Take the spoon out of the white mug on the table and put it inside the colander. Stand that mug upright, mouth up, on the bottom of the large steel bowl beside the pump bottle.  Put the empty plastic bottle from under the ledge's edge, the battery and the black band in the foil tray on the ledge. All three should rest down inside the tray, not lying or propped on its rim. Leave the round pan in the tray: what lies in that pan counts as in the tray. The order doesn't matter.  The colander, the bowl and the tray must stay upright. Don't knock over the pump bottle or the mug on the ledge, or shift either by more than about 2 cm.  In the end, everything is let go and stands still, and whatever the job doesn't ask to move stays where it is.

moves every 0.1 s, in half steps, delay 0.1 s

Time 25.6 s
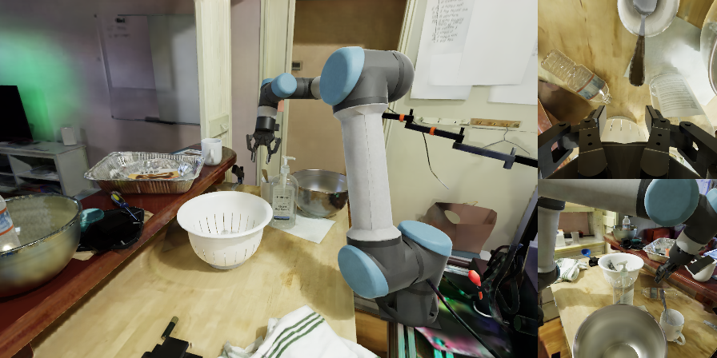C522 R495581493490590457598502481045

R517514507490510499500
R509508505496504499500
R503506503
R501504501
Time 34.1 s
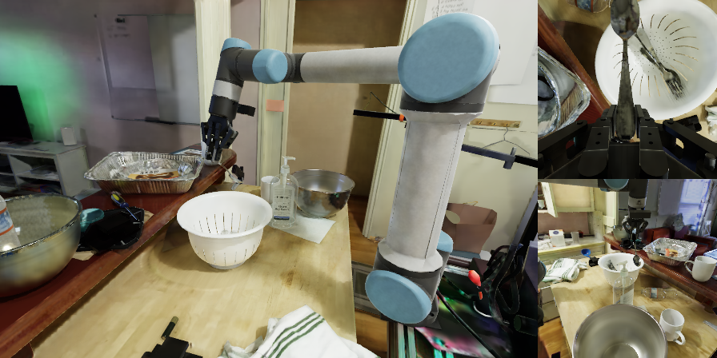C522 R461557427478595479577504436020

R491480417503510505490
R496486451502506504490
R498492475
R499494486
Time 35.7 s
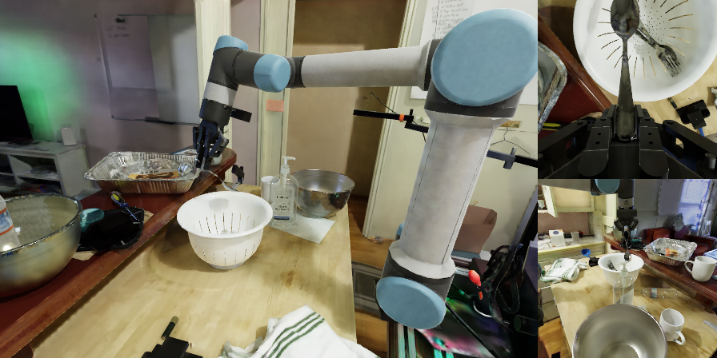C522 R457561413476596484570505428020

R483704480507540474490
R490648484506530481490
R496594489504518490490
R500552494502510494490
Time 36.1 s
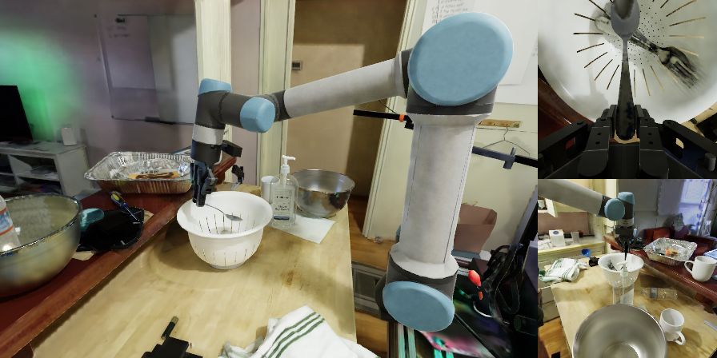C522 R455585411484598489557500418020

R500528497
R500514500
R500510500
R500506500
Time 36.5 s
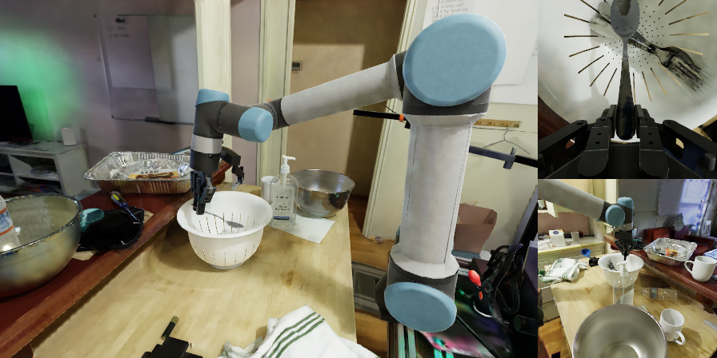C522 R455589411485598491555500416020

hold
hold
hold
hold
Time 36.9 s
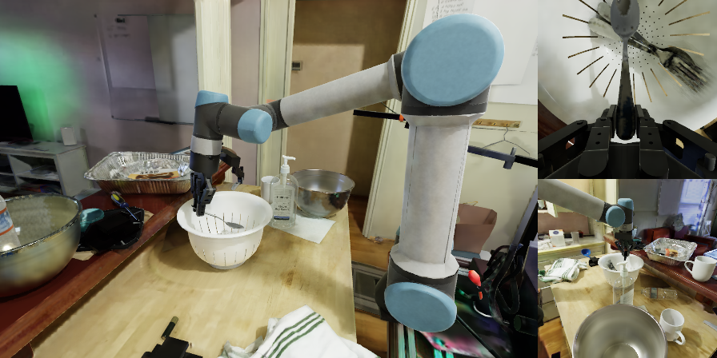C522 R455590411486599491554500416020

hold
R499504499
R496512499
R494518498
R493524496
R493526496
R496528496
R496530496
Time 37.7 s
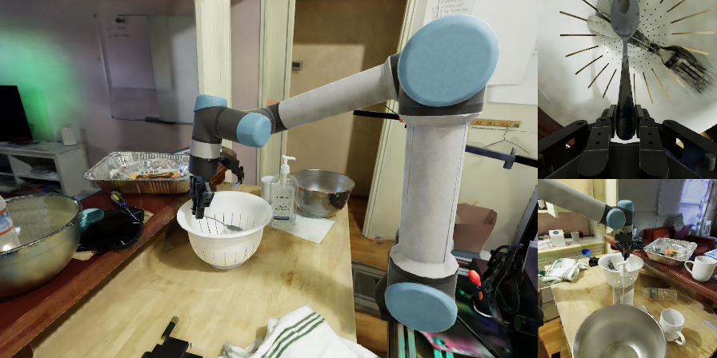C522 R454593410486599491555500416020

R497530497
R497530497
R497530497
R497524497
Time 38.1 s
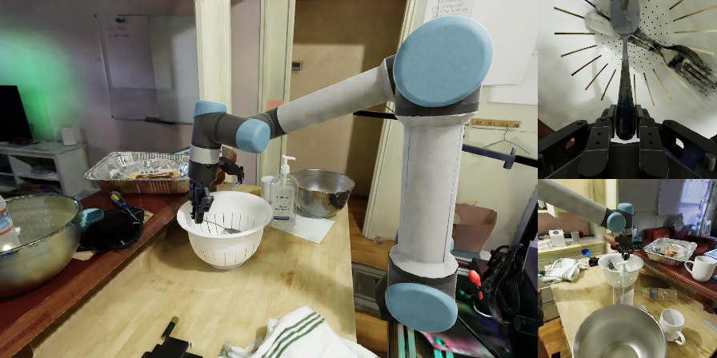C522 R453596410485599491555500416020

R497522497
R497520497
R499516499500500500520
R499512499500500500520
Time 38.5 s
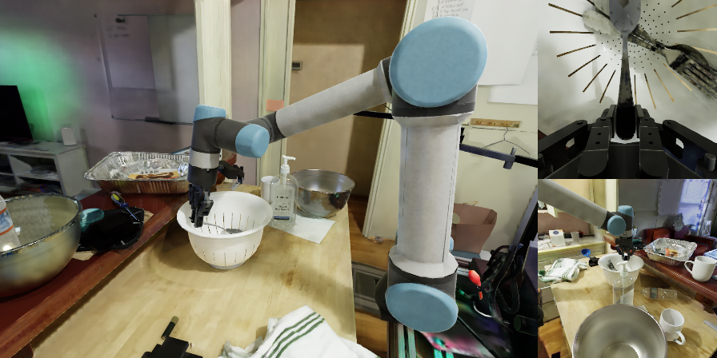C522 R453599410485598491555500416020

R500508500500500500520
R500504500500500500520
R500494500500500500514
R500484500
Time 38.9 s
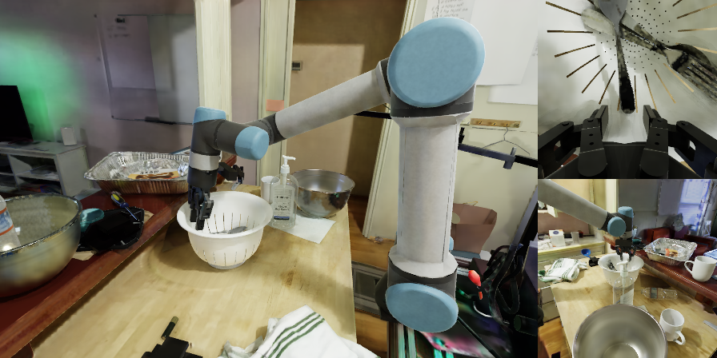C522 R453600410485599491555500416040

R500476500
R500468500
R500464500
R499460501
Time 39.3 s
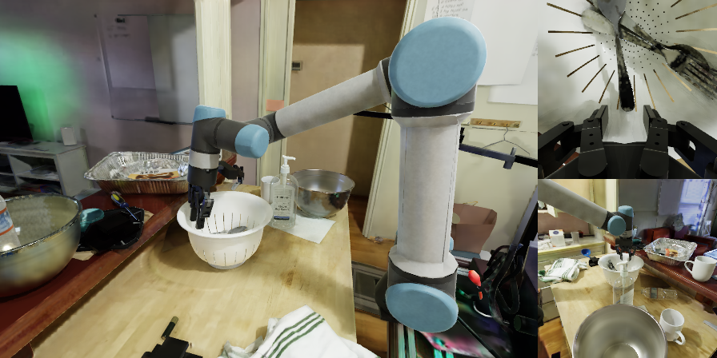C522 R453598410486599491555500416040

R497466500
R497474500
R497480500
R499486501
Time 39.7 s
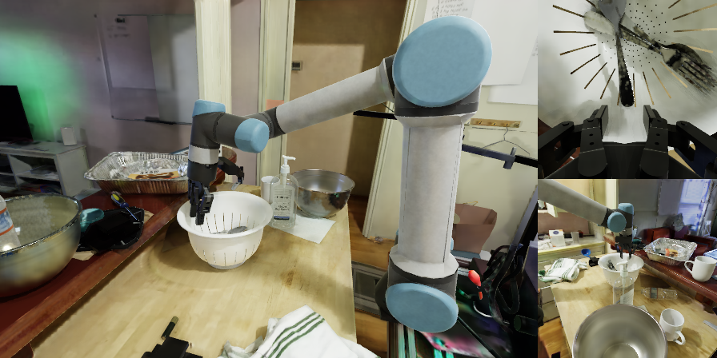C522 R453595409486599490555500416040

R499488501
R499490501
R499492501
R499494501
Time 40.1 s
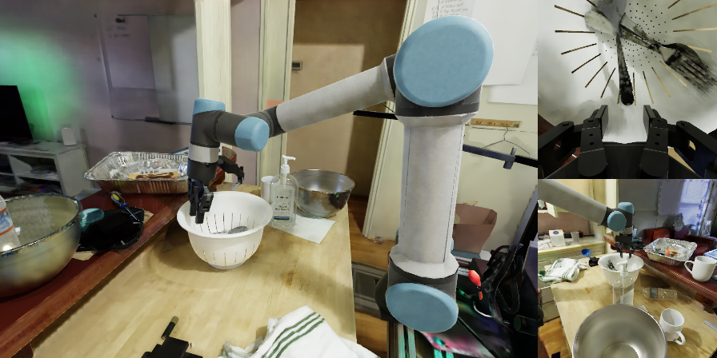C522 R453594409486599491555500416040

hold
hold
hold
hold
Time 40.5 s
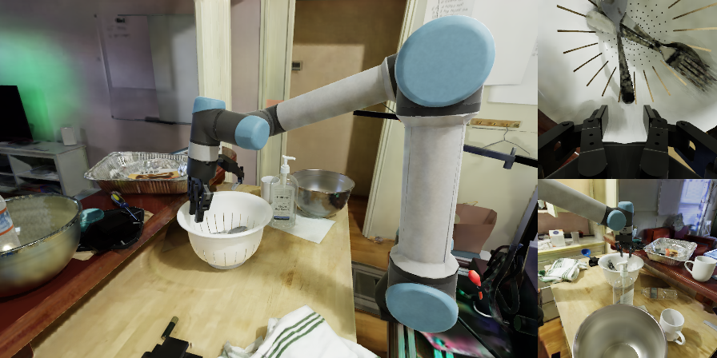C522 R453593409485598491555500416040

R504480456500484500500
R514440376500456500500
R524418334500440500500
R521428353500446500500
R517448393500460500500
R512470438500478500500
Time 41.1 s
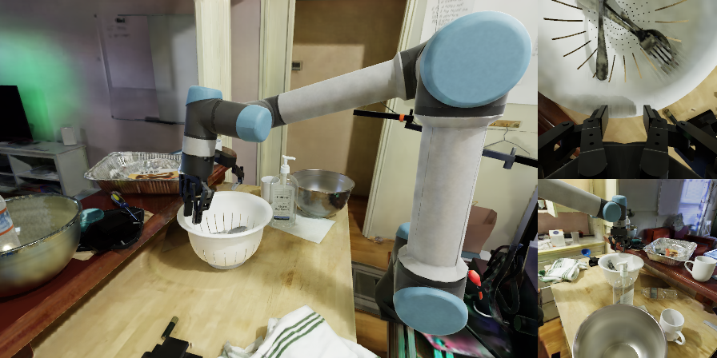C522 R455586395487599488570500428040

R507484468500488500500
R503492484
R501496490
R500500494
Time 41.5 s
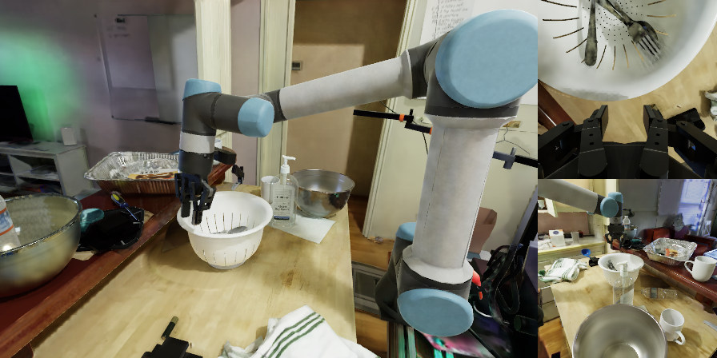C522 R456583389488599488574500433040

hold
hold
hold
hold
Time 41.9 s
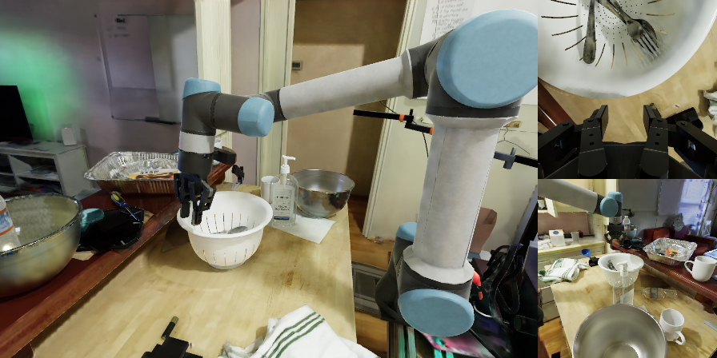C522 R456583388488599487575500434040

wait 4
R492522482499492499500
R476572431500466497500
R463636361500436497500
R462692298500408500500
R471666322500420500500
R488676308500416500500
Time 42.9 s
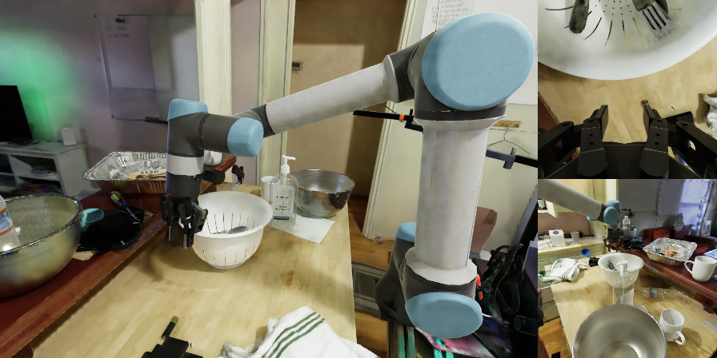C522 R451596376492599485587500451040

R501646338500430500500
R507608381500448500500
R508570422499466499500
R507540456499482499500
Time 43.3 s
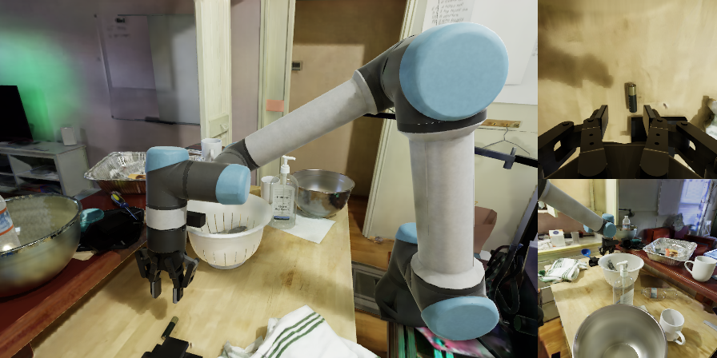C522 R450614356496599483598500479040

R504520477499490499500
R503510487
R502506494
R503504497
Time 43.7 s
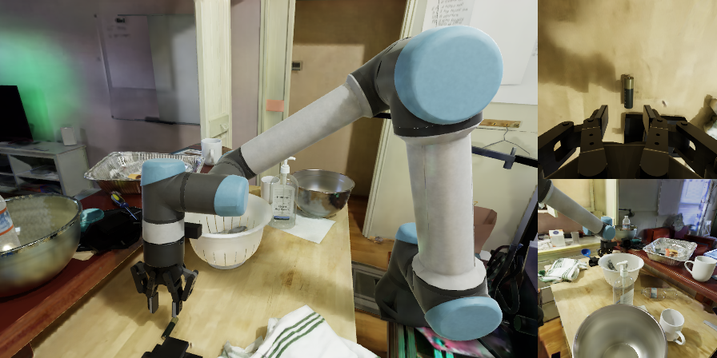C522 R451617353497598483599500484040

hold
hold
hold
hold
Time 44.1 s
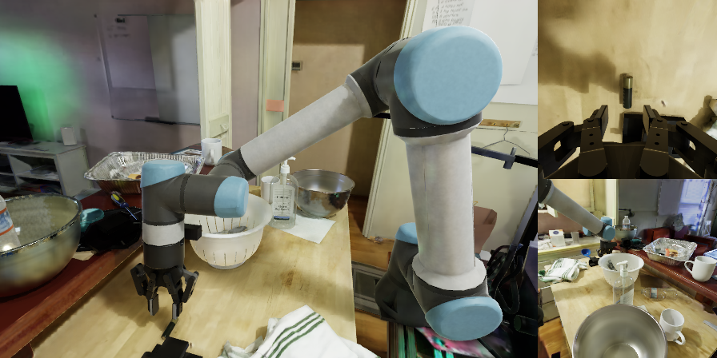C522 R451618352498598483599500485040

hold
R500508503
R503518505501504501500
R505528507
R506534508
R505538507
R504540504
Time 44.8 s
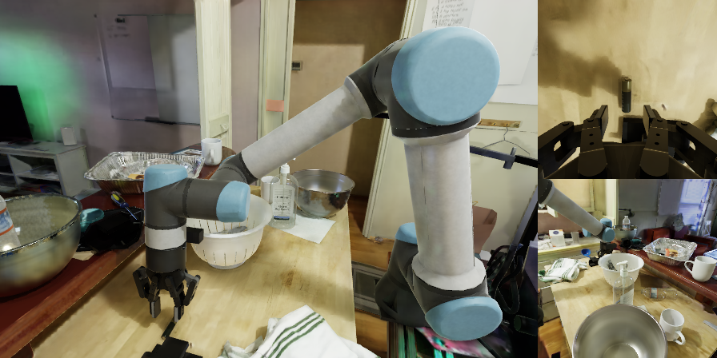C522 R451620352497598483599500484040

R501536501
R500534500
R500532500
R500530500
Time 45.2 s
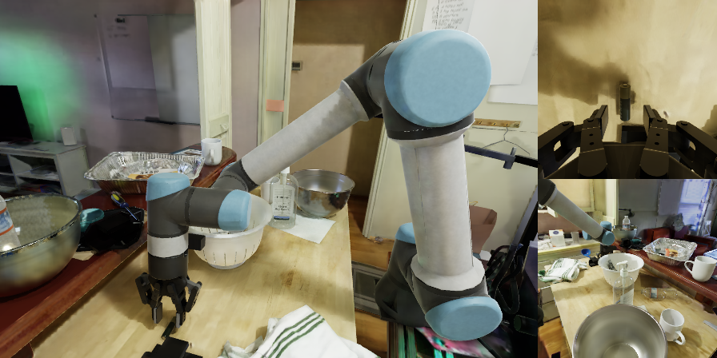C522 R452625353497598483599500484040

R500524500
R500520500
R500514500
R500510500
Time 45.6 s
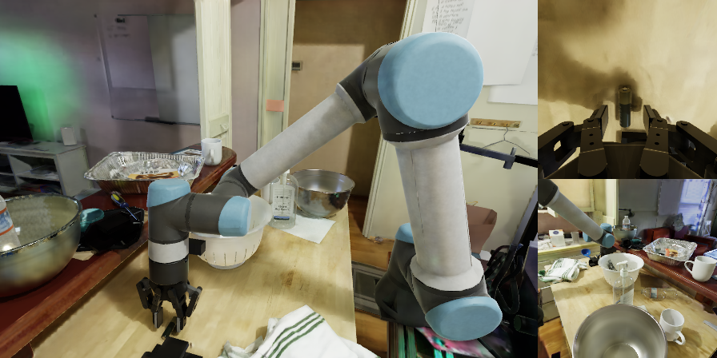C522 R452628353497598483599500484040

R500508500
R500506500500502500460
R500504500500502500460
R500502500500502500460
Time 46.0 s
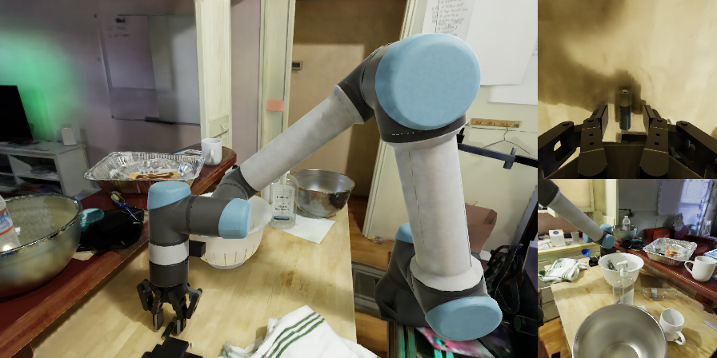C522 R452629353497599483599500483040

hold
R499498499500500500475
R500498500500500500487
R500498500500500500487
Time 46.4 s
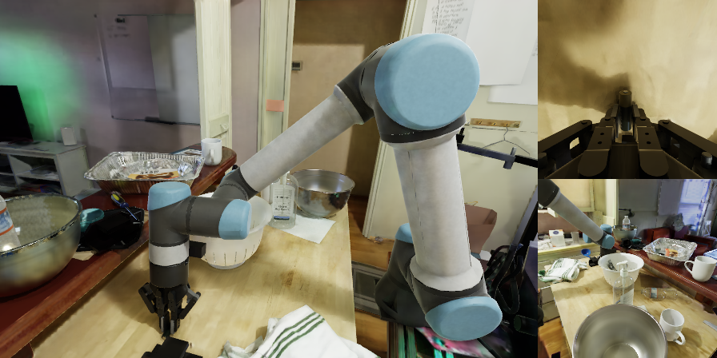C522 R452629353497599483598500483013

R500498500500500500487
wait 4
R500490500
R499482499
R499474499
R497470500
R497466500
R497464500
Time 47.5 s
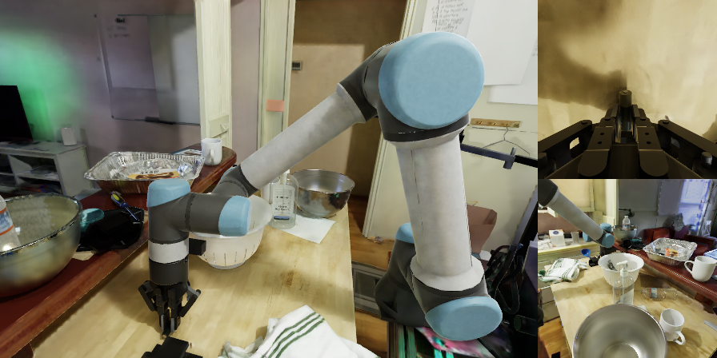C522 R452627352497599483598500483013

R497472500
R497478500
R497486500
R497490500
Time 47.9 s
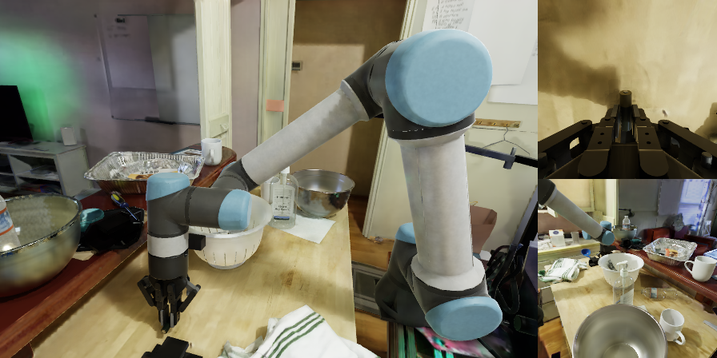C522 R452624352497599483598500483013

R497494500
R496494502
R496496502
R497498500
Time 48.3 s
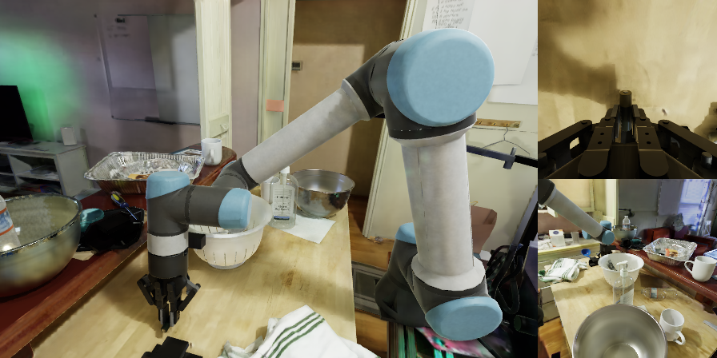C522 R452623352497599483598500483013

hold
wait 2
R486464519501508501490
R459370562506528511490
R441246618513556519490
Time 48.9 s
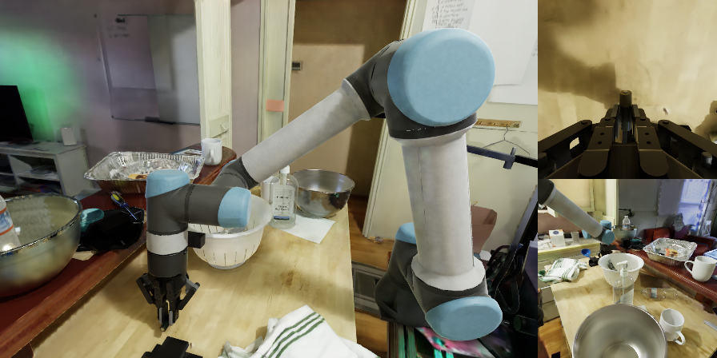C522 R451621353496599483598501482013

R447262611511552518490
R464310589508542515490
R483252610510552519490
R492310584508540515490
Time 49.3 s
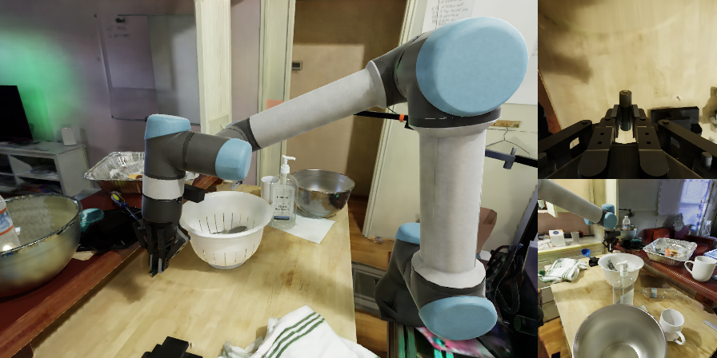C522 R445596365486598489593509463013

R509250607510552519490
R514306581508542515490
R522318575505540515490
R519376551504528511490
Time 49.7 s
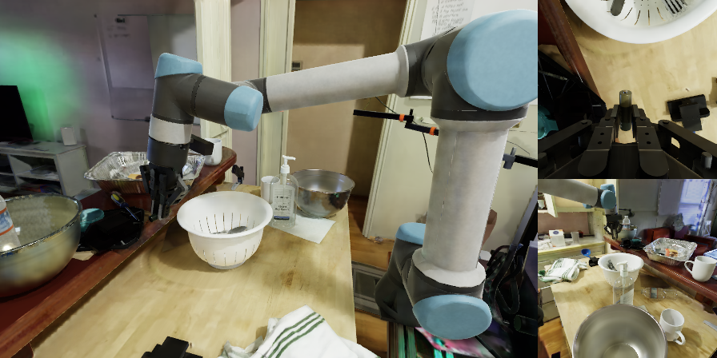C522 R444570376478597496583517447013

R516420533502518507490
R510456519502510504490
R506480511
R503492505
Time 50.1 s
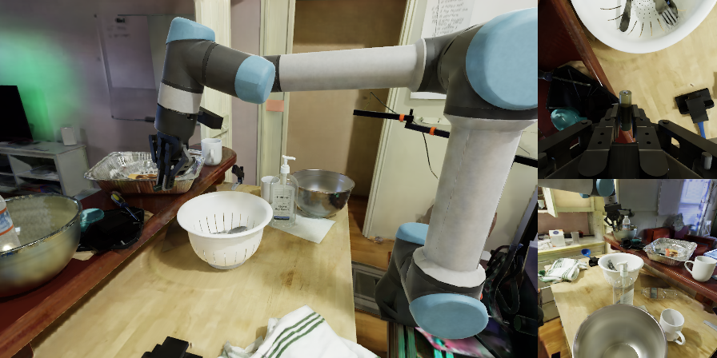C522 R446557381474596500577521440013

R503498503
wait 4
R491500508499504499490
R462498531497516497490
R423496566493536496490
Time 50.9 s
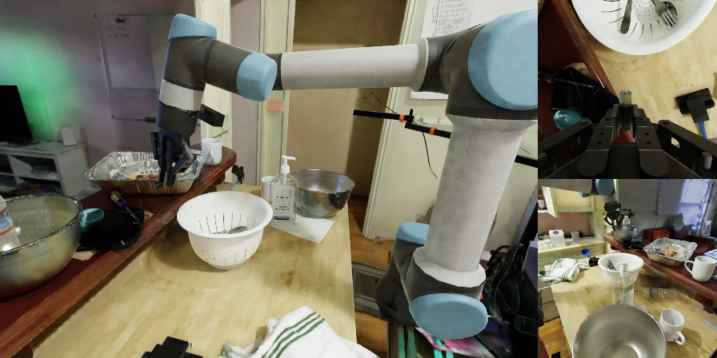C522 R446556382474596500576521439013

R381498611487558494490
R344506656483580493490
R319518695480596493490
R354520662484578494490
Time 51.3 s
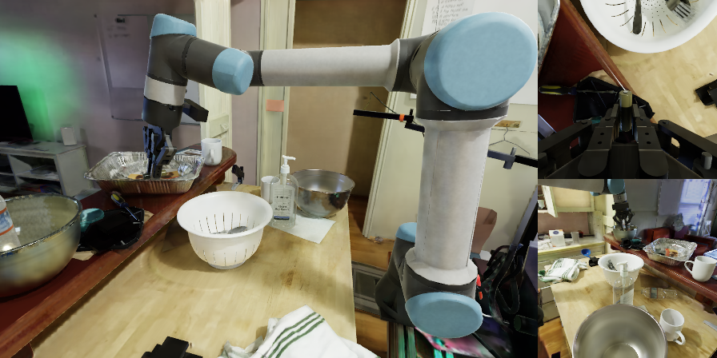C522 R434556393476597501562517423013

R354534683481586494490
R359550699481590494490
R362564717480596493490
R395556674484576494490
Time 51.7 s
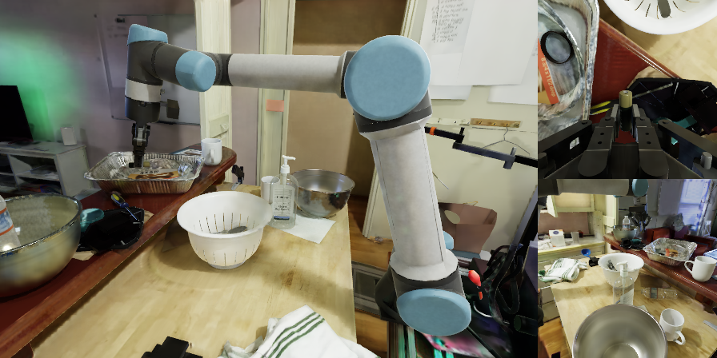C522 R416559415479598502530509405013

R410562669486572495490
R430560646488562495490
R445552620490552496490
R463540584494536498490
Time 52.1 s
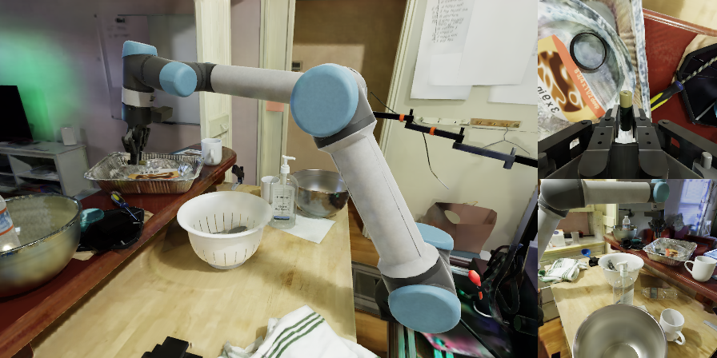C522 R404565436482598502499502400013

R476528551496522499490
R487518526499512499490
R494512513
R496510504
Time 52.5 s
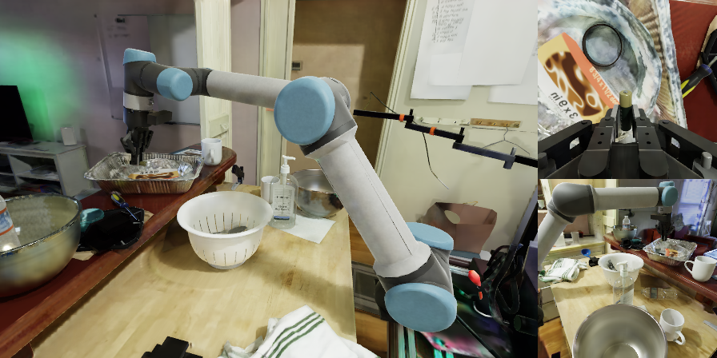C522 R401568444482598503487500401013

R497508503
R499508501
R499506501
R500502500
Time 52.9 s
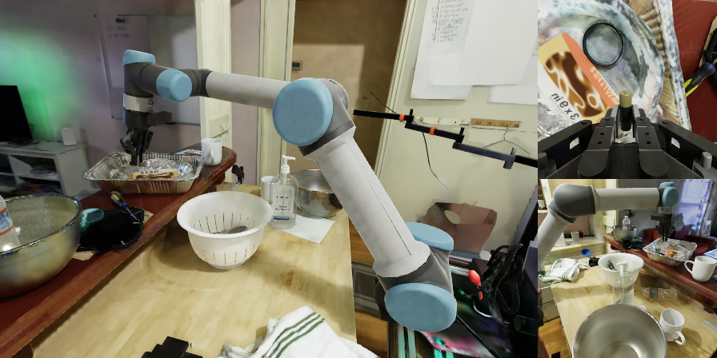C522 R400569445483598503486500401013

hold
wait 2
R501510499
R501520499
R501532499500498500490
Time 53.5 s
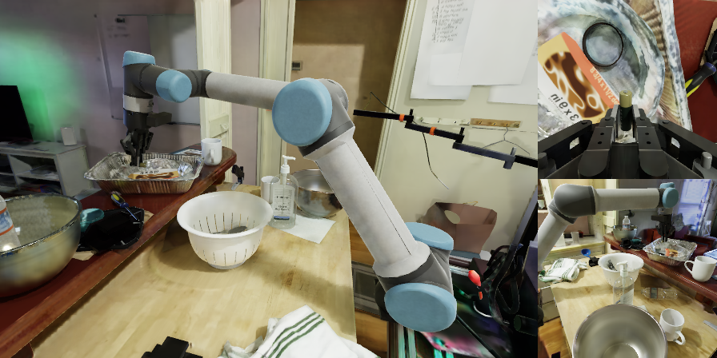C522 R400570445483599503486500401013

R503538497
R503542497
R503542497
R503530497
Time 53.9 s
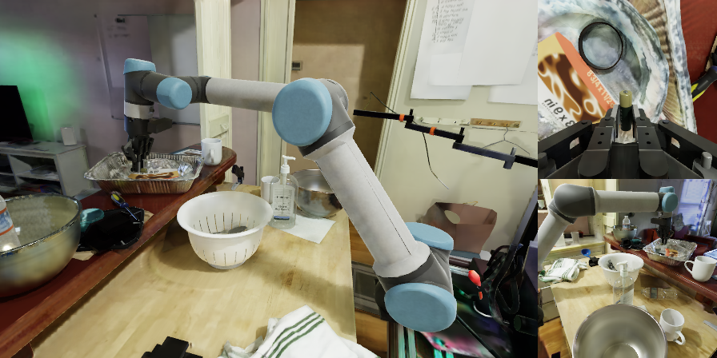C522 R400575445483599503487500401013

R503526497
R501522496
R500522497
R500522497
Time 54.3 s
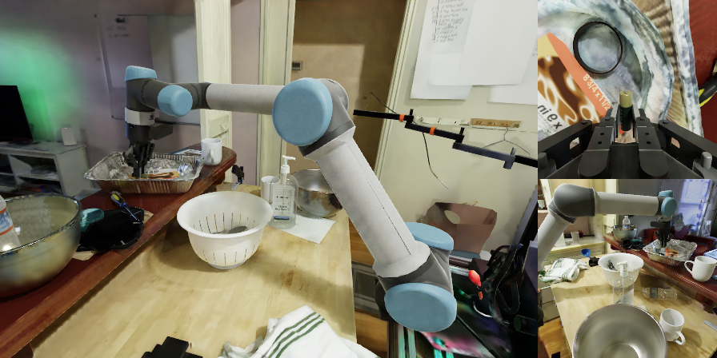C522 R400579445484599503487500401013

R500524497
R501524499
R503522497
R503520497
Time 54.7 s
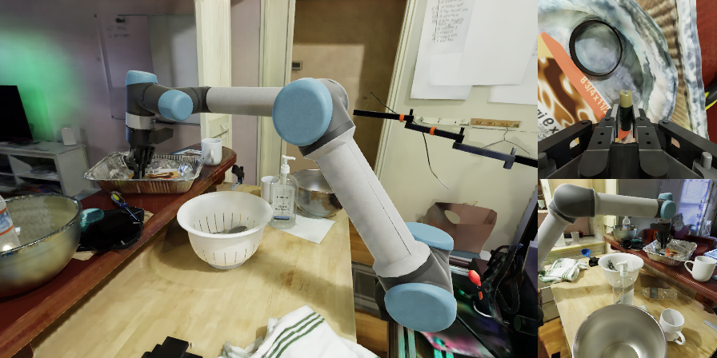C522 R400582445483599503487500401013

R501518496
R500512497499498501514
R500508497499498501513
R500504497499498501513
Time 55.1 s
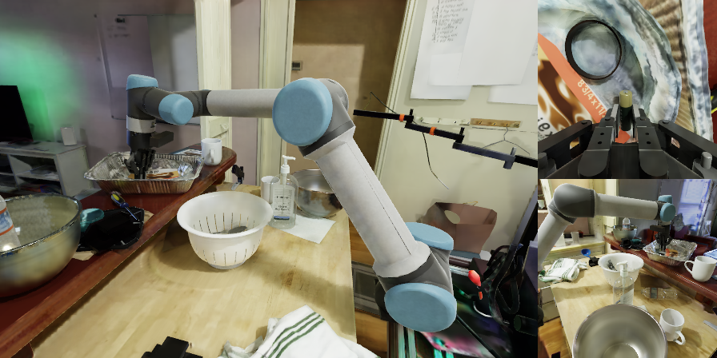C522 R400584444483599503487500401013

R501502499500498500513
R501492499500500500505
R501484499
R501476499
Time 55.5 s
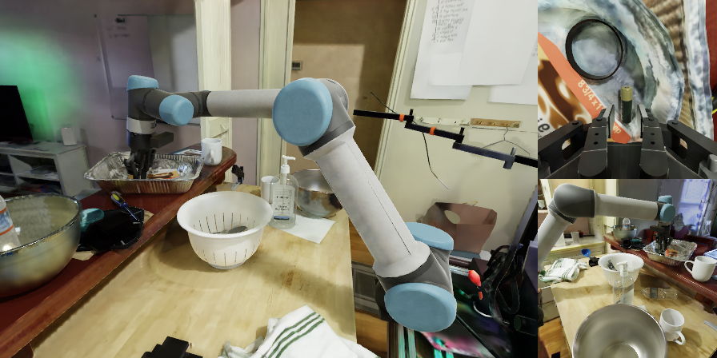C522 R400584444483599502488500401027

R501468499
R501464499500500500510
R500460500500500500510
R500466500500500500510
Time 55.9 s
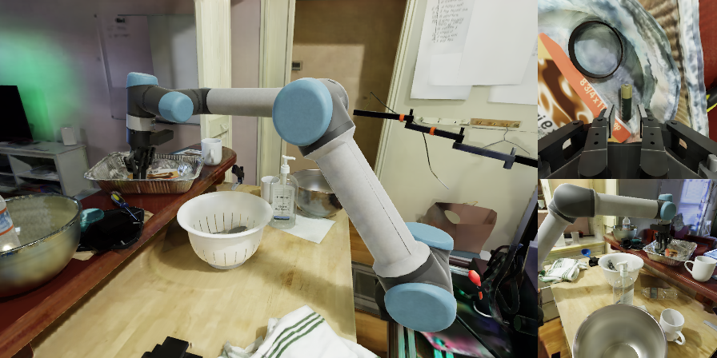C522 R401582444483599502488500401026

R500474500501500501510
R500482500
R501488499
R501490499
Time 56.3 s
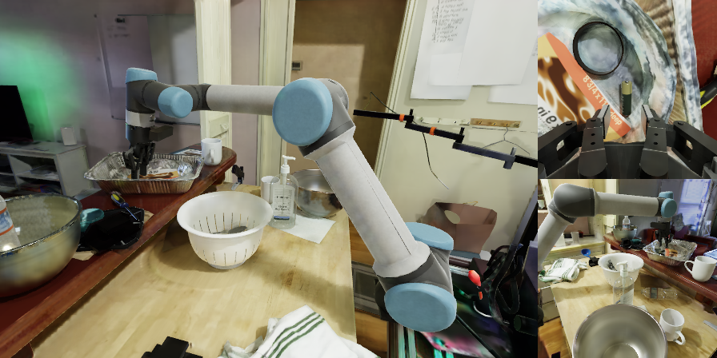C522 R400580444483599502488500401036

R501490499
R500492497
R500496497
hold
